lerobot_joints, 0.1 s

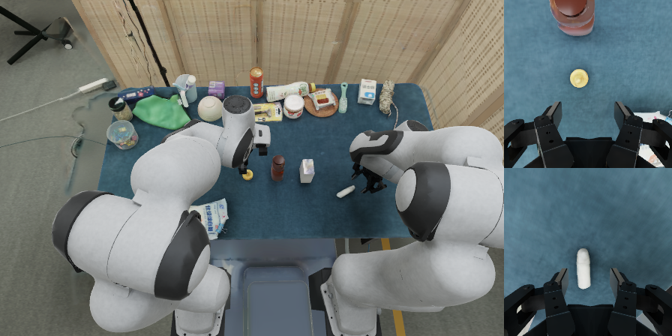R joints -9 1 -6 -155 18 146 -13, 355 -323 76, -11 20 -97, -89 -46 0, 50. L joints -10 -8 -10 -150 -2 141 26, 403 102 167, 0 0 -100, -100 -2 0, 62. Camera -45 53 1088, 42 2 -91, 0 -100 -2
{"right_j1.pos": -8.5, "right_j2.pos": 1.1, "right_j3.pos": -5.8, "right_j4.pos": -155.4, "right_j5.pos": 17.5, "right_j6.pos": 146.3, "right_j7.pos": -13.0, "right_grip.pos": 58, "left_j1.pos": -10.2, "left_j2.pos": -8.0, "left_j3.pos": -9.8, "left_j4.pos": -149.6, "left_j5.pos": -2.4, "left_j6.pos": 141.5, "left_j7.pos": 25.7, "left_grip.pos": 73}

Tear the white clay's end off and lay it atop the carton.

{"right_j1.pos": -8.2, "right_j2.pos": 3.1, "right_j3.pos": -5.6, "right_j4.pos": -154.0, "right_j5.pos": 16.2, "right_j6.pos": 148.1, "right_j7.pos": -12.3, "right_grip.pos": 59, "left_j1.pos": -10.2, "left_j2.pos": -8.0, "left_j3.pos": -9.8, "left_j4.pos": -149.6, "left_j5.pos": -2.4, "left_j6.pos": 141.5, "left_j7.pos": 25.7, "left_grip.pos": 73}
